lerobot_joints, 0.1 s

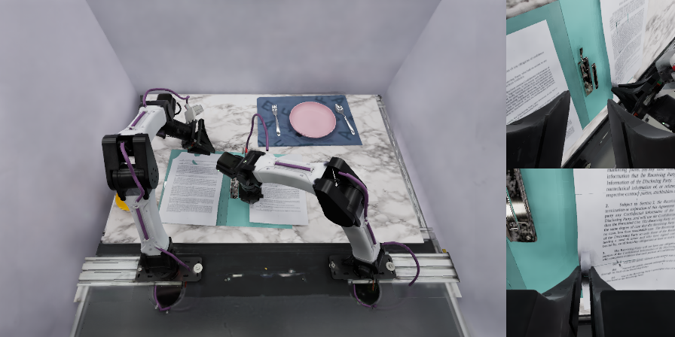R joints 58 124 96 -56 13 59, 227 44 39, 23 -4 -97, -3 -100 4, 8. L joints 2 120 95 -60 49 7, 388 196 117, 8 -75 -66, -17 -66 73, 39. Camera -108 44 852, 49 -1 -87, -1 -100 0
{"right_j1.pos": 57.8, "right_j2.pos": 124.2, "right_j3.pos": 95.8, "right_j4.pos": -56.4, "right_j5.pos": 13.2, "right_j6.pos": 58.6, "right_grip.pos": 10, "left_j1.pos": 2.2, "left_j2.pos": 120.3, "left_j3.pos": 95.4, "left_j4.pos": -59.7, "left_j5.pos": 49.1, "left_j6.pos": 7.2, "left_grip.pos": 47}

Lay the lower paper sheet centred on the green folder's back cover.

{"right_j1.pos": 60.2, "right_j2.pos": 131.1, "right_j3.pos": 106.2, "right_j4.pos": -59.8, "right_j5.pos": 12.0, "right_j6.pos": 61.5, "right_grip.pos": 0, "left_j1.pos": 2.2, "left_j2.pos": 120.3, "left_j3.pos": 95.4, "left_j4.pos": -59.7, "left_j5.pos": 49.1, "left_j6.pos": 7.2, "left_grip.pos": 49}
